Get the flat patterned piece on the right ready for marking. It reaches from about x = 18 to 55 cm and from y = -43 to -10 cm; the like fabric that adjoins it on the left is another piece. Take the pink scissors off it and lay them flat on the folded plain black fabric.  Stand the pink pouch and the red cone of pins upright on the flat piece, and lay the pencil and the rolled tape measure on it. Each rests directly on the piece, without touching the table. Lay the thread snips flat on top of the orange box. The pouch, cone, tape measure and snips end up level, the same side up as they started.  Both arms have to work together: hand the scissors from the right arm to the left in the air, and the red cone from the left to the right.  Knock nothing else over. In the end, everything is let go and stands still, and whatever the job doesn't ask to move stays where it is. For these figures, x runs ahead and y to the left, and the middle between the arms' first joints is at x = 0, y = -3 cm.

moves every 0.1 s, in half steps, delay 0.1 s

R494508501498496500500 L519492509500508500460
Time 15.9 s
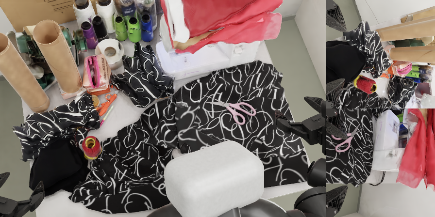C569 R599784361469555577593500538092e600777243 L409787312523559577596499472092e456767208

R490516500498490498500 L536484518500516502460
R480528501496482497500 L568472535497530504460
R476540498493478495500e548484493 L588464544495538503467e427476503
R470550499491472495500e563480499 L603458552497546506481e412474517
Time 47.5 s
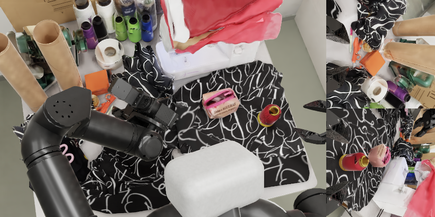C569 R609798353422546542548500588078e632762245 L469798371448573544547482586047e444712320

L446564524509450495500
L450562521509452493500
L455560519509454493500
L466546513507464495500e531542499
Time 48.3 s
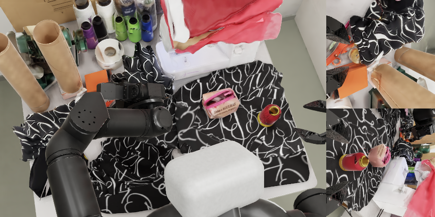C569 R609798353422546542548500588078e632762245 L455814377436573524504472596047e453728320

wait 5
L490514502500498500500
L479526507502494502500
L472536510500494502500
L474540514
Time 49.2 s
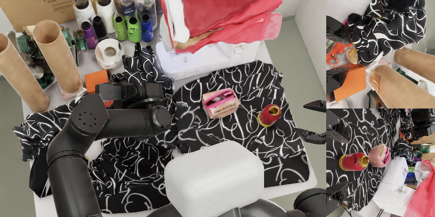C569 R609798353422546542548500588078e632762245 L453817378435573523502472596047e454731319

L476532511
L477524503
L484516502
L484514500
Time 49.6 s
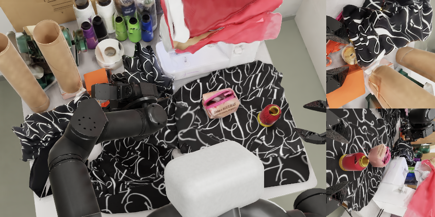C569 R609798353422546542548500588078e632762245 L448822381435573522501472596047e453736318

L484516496
L485520492
L491518491
L496516487
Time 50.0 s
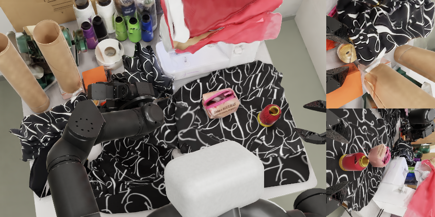C569 R609798353422546542548500588078e632762245 L446823382435572524502470595047e452737317

L500514486
L500514486
L500514486
L500514486
L500514486
L500514486
L500512486
L500512486
L500514486
L500514486
L500512486
L498512488
L496514487
L496514487496498499460
L498514488496498499460
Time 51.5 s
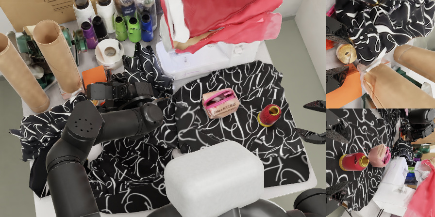C569 R609798353422546542548500588078e632762245 L445823382435572523501470595040e452737317

L500512488496500499460
L500512488496500499460
L500512488496500499460
L500512488
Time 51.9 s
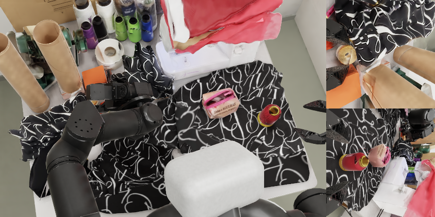C569 R609798353422546542548500588078e632762245 L445824382435572523501470595040e452737317

L500512488
L500512488
L500510488
L500510488
L500512488
L500512488
L500512488
L500512488
L500510488
L509506491
L519502493
L521484495
L514464498
L514436498500506498490
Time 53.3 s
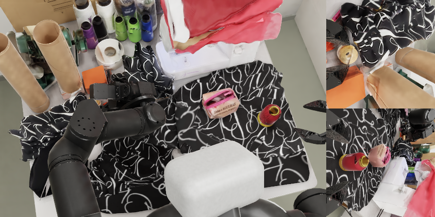C569 R609798353422546542548500588078e632762245 L449821381435573521501472596038e452733318

L519420495500512498490
L541424484499530494490
L561432473498546488490
L569440458494550485490
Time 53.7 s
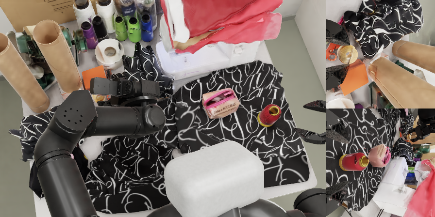C569 R609798353422546542548500588078e632762245 L455808379442576530514473595038e446722319

L571438458494550485490
L575444461496550485490
L577448461496550485490e449446476
L585456460496552487490e463454480
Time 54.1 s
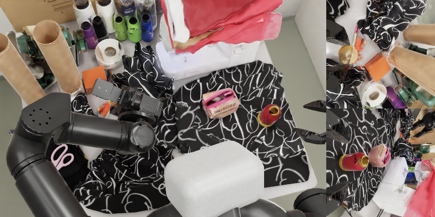C569 R609798353422546542548500588078e632762245 L472796369467583545547473584037e433710315

L589458463499552492490
L595472460499550496490
L601480461500552498490
L607490460500552500490
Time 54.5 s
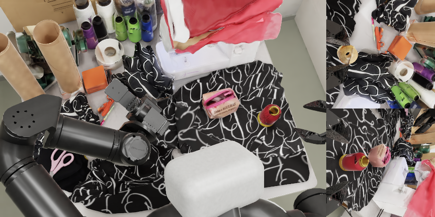C569 R609798353422546542548500588078e632762245 L492790362489585552574472561037e430704313

L607496460500552500490
L609502462500554500490e520506513
L608504466500552500490e521510511
L606516470502550498490
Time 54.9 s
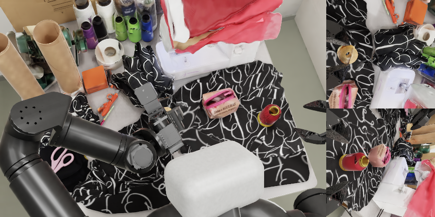C569 R609798353422546542548500588078e632762245 L511790355506585552590473534037e433703316

L605522474506552499490
L599542475510550500490
L600554479516548498490e553542522
L592572480518546499490e554556520
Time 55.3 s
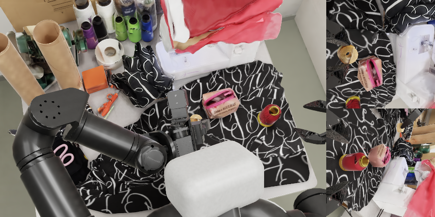C569 R609798353422546542548500588078e632762245 L534795350527581552595470497037e441706320

L590582481516546498490
L571586485514538502490
L556584490512530502490e536568501
L528576492506516501490e510572489
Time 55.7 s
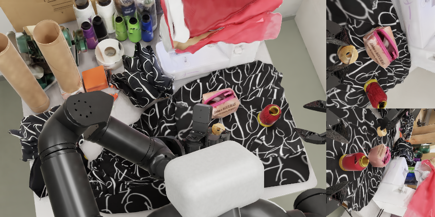C569 R609798353422546542548500588078e632762245 L551810347544574551589471464037e452715323

L505566497
L500544500
L500532500
L500516500e489526490
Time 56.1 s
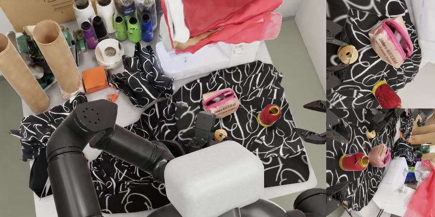C569 R609798353422546542548500588078e632762245 L553822347546573550588472461037e454726321

L500506498e485520492
L498504498
L498502498
L498502498
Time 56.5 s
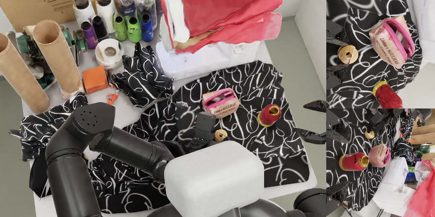C569 R609798353422546542548500588078e632762245 L554822347546573550587472460037e453728320

L498502498
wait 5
L498502500500500500518
L498502500500500500518
L493484493500500500516
L489462490500500500506
L472436488500502502468e445474490
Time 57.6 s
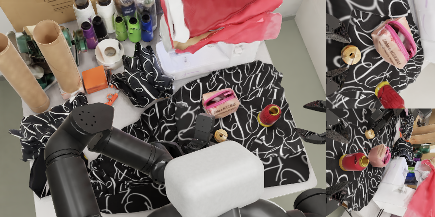C569 R609798353422546542548500588078e632762245 L552820345545574549588473460053e449726319

L453420489498502502467e425460485
L431416502495502505474
L414420509492504511491
L406428520492506511500
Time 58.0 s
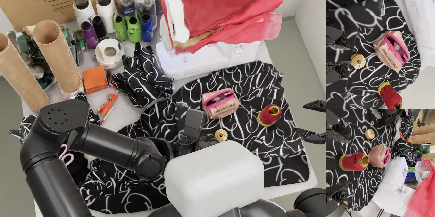C569 R609798353422546542548500588078e632762245 L538807342542580543588476459020e435716315

L401438527494506511500e413432448
L393454536494504513500e422448443
L393464538492504513500
L389474548494504513500
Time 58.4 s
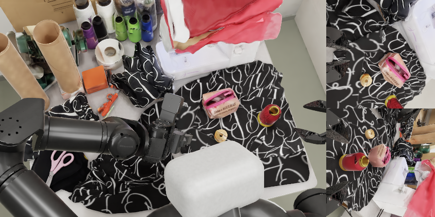C569 R609798353422546542548500588078e632762245 L516799345535587534588482456020e421703307

L387484550494504515500
L385496549492502515500
L387500550492504515500e479492477
L389512552494504515500e488504488
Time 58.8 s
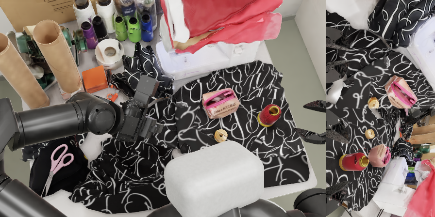C569 R609798353422546542548500588078e632762245 L496798351528592527587487453020e416696301

L396518557494502513500
L398528555492504515500
L398534555491504517500
L407540555492504515500e522518526
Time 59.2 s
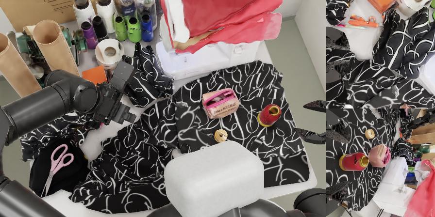C569 R609798353422546542548500588078e632762245 L475803361519596520586493450020e416696301

L417542550494504513500e524526528
L446532538495502509500
L465520529497502508500
L483510516
